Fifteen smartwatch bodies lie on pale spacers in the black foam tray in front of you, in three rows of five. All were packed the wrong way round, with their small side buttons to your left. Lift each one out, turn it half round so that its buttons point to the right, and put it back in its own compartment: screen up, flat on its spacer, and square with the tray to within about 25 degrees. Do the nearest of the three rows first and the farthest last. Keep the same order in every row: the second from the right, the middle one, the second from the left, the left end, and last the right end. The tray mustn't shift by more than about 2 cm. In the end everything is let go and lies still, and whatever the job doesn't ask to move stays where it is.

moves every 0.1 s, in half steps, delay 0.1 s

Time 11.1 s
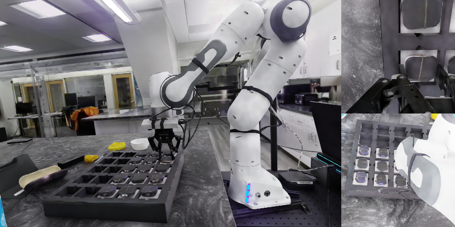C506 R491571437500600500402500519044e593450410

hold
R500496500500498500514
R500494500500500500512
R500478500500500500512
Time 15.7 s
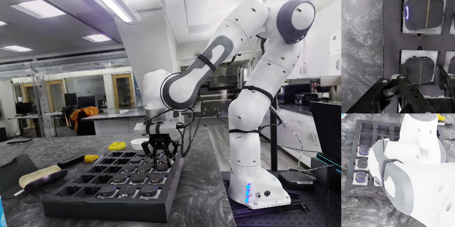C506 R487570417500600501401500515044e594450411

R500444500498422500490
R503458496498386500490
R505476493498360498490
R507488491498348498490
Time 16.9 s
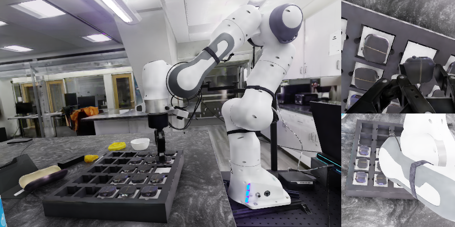C506 R487562417500600501523501403044e597450430

R501500494498338498490
R501498494498340498490
R501510494498372498490
R503518496500406498490
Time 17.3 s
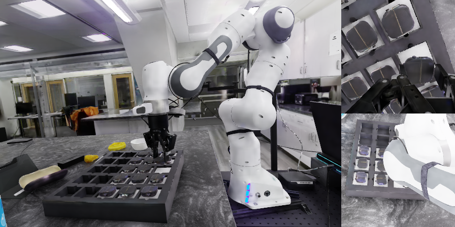C506 R487563417499600500585501448044e595450438

R503522496500436498490
R501524496500460500490
R497524495498478502490
R495522495498488502490
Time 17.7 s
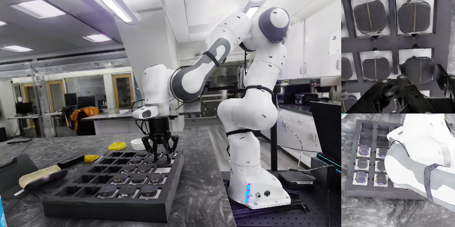C506 R488566417501600501597500477044e593450441

R494520497498492502490
R494518497498492502490
R492518497500494502490
R492512497500494502490
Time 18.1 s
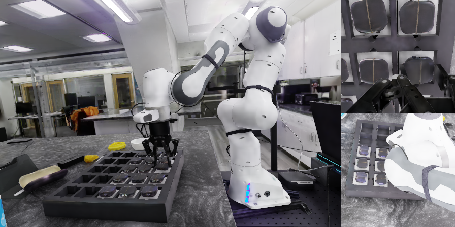C506 R488569417501600500598500479044e591449440

R495508495
R495502495
R495500495
R495498495
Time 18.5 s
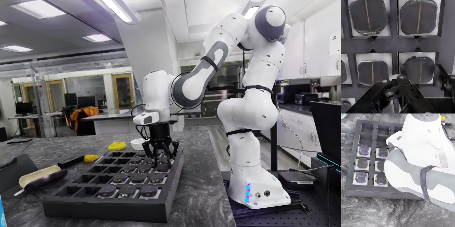C506 R488571417501600501598500480044e590449440

R495498495
R494500497
R496500497
hold
hold
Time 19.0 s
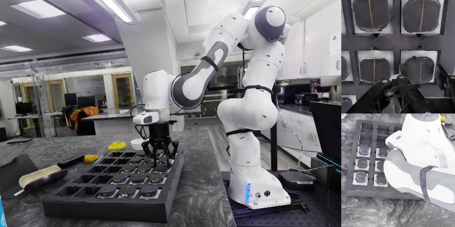C506 R487571417500600501598500482044e590449440

hold
hold
R500498500498500500514
R500496500498500500512
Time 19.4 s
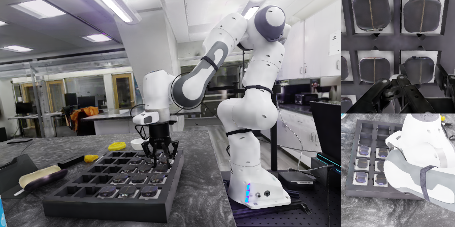C506 R487571417500600500598500482044e590449440

R500478500500500500512
R500460498
R496452475500498500500
R495448453500494498500
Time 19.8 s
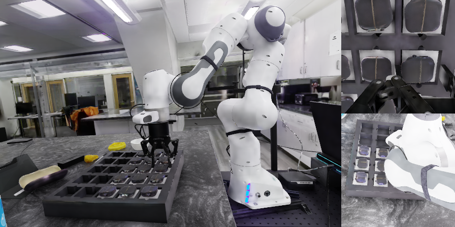C506 R486570417499600500598501482056e590449440

R493460426500492498500
R495472412501492496500
R496484419501494496500
R496498431503498494500
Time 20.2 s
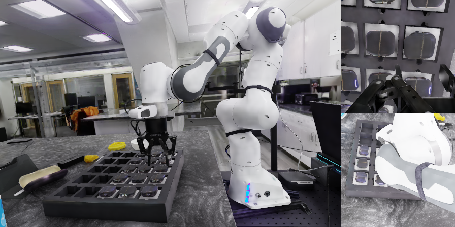C506 R485565407498600499599502489056e590449441

R494506445503500494500
R493510452
R491508464
R492512474500504498500
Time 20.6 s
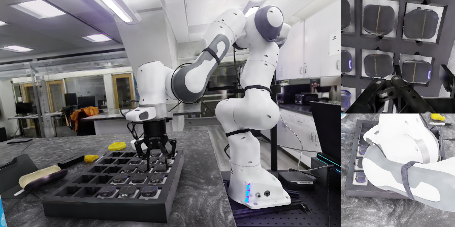C506 R484565400499600500600501493056e585448440

R495514481
R496516485
R498518486
R500518488500506498500
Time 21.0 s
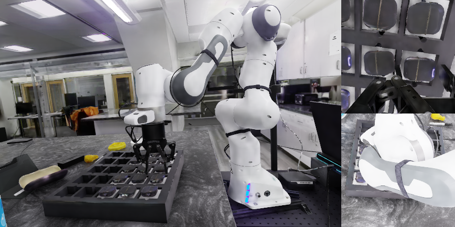C506 R483568398499600500600501493056e582447438

R502520488500506498500
R503516490500506498500
R503512490
R505506491
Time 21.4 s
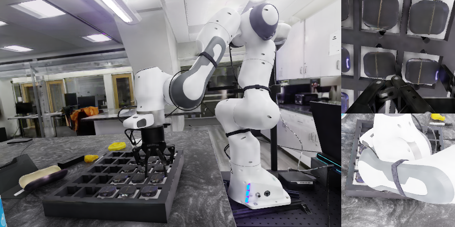C506 R483570398500600500600500493056e580446437

R505502491
R505500491
R506500489
R505500491
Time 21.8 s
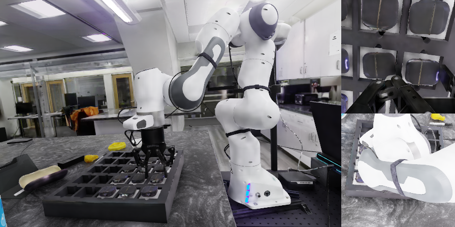C506 R483571398500600500600500493056e579446437

R503500494
hold
hold
hold
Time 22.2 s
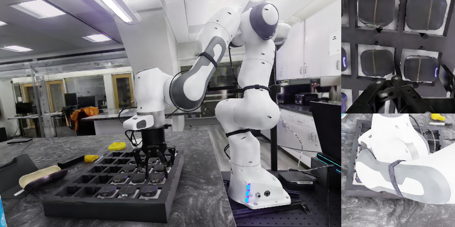C506 R483571397500600500600500491056e579446436

hold
R500500502500500500476
R500502502500500500476
R500500502500500500479
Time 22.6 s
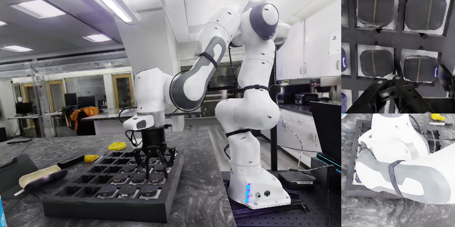C506 R483571397500600500600500491049e579446436

R500500502500500500488
R500484502500500500489
R500470502500500500489
R498452502500516500490
R498434502500534500490
R500440502500572500490
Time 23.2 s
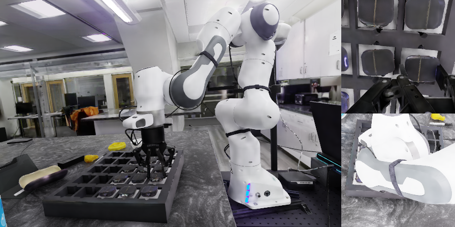C506 R483569396500600500599500487044e580446436

R502454502500604500490
R503472505500624498490
R505482507502634498490
R505488507503638496490
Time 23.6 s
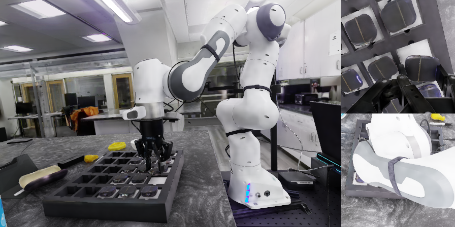C506 R482564396499600499580500440044e584447435

R505488507501640496490
R505488507501642496490
R503488507500642498490
R503488507502642498490
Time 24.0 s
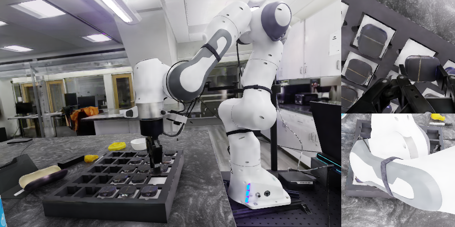C506 R483564396499600499521499402044e586447430

R503488505502642498490
R505486505500644498490
R505484505500644498490
R505484505500642498490
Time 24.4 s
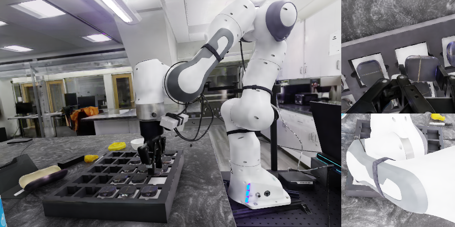C506 R482564396499600499450499414044e587447425

R505484505501642496490
R505484505501642496490
R505482505501642496490
R505496505503616496490
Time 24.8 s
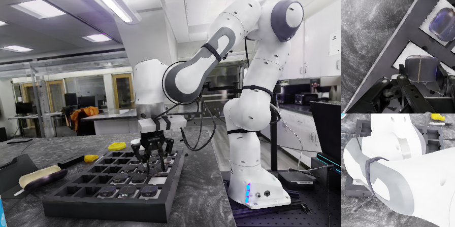C506 R483564396499600499405499470044e589448420

R506506503503586496490
R506512503502556498490
R506514503500532498490
R504518503500518498490
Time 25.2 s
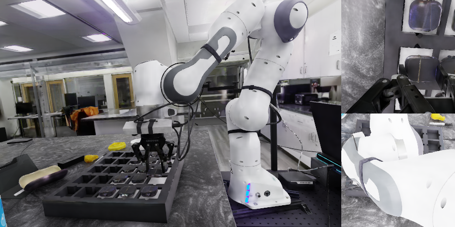C506 R483566397499600500401499513044e589448416

R500518502500508498490
R498518500
R498518500
R498520500
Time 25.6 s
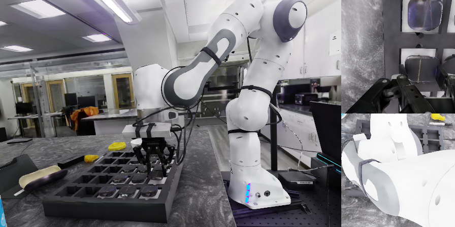C506 R483568397500600500402500518044e588448415

R498514500
R498508500
hold
hold
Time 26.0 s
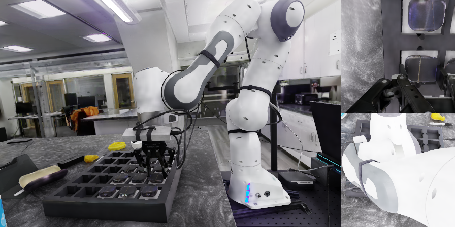C506 R483571397500600500402500518044e586447415

hold
hold
R498496500500500500514
R498494500500500500512
R498478500500500500512
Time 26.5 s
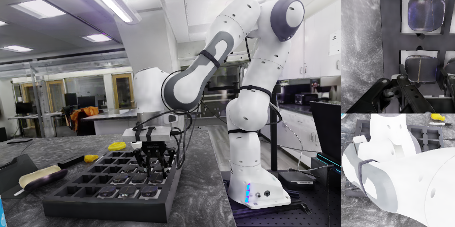C506 R483571397500600500402500518048e586447415

R498460498
R495454477
R494450459
R492462434500502498500
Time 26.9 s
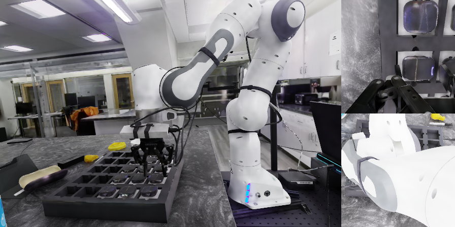C506 R482567396499600500402499519056e586447415

R492474420
R494486422
R495500428499502496500
R495510441497502493500
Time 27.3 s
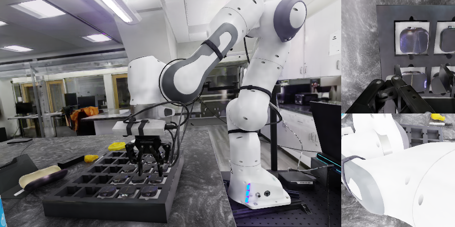C506 R479564386498600501402498520056e585447414

R496514449497502493500
R496512463
R496514475
R496516483
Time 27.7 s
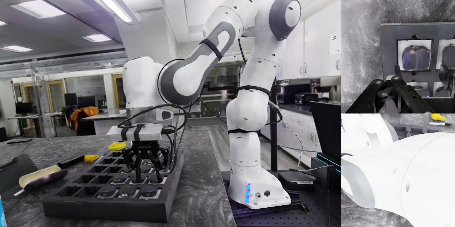C506 R479565380500600500402500521056e581447413

R496518489
R497520491
R499520494
R498520498
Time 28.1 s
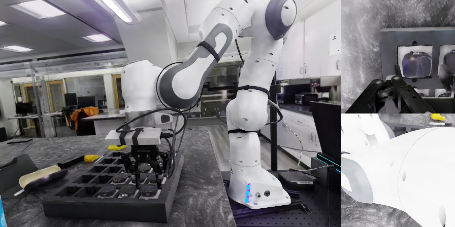C506 R479568378501600499402501521056e578446414

R500518500
R500512502
R499508504
R501506506
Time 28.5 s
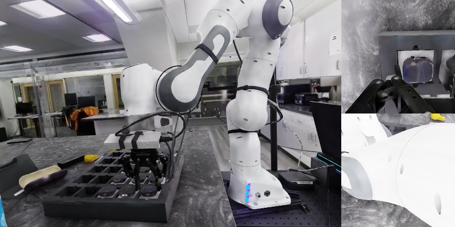C506 R478570377501600498402502521056e576446414

R501504508
R501504508
R501502506
R501502504
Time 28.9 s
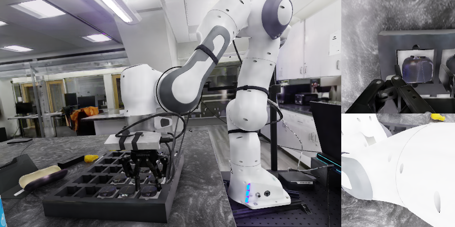C506 R478570378501600499402501521056e575446414

hold
hold
hold
hold
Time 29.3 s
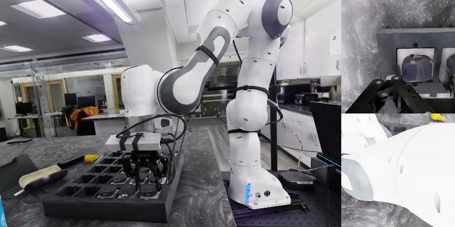C506 R478571378501600500402501521056e575446414

hold
R500498498500500500476
R500498498500500500476
R500498498500500500479
R500498500500500500488
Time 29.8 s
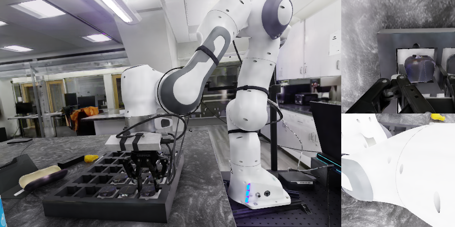C506 R478571378501600500402501521044e575446414

R500484500500500500489
R500470500500500500489
R503450496500484500490
R507434491500466500490
